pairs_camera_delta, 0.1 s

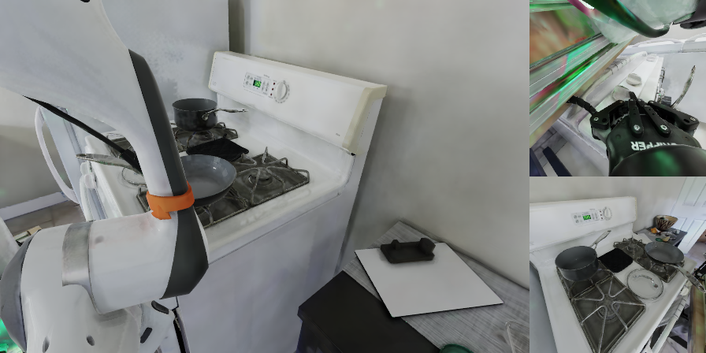R -288 187 518, -40 2 92, -17 -98 -6, 0. Camera 445, 4 -85 -53

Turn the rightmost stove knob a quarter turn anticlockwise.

position x=-16 y=-4 z=+13 rotation rx=-0.5 ry=-0.3 rz=+0.0 grip=-1
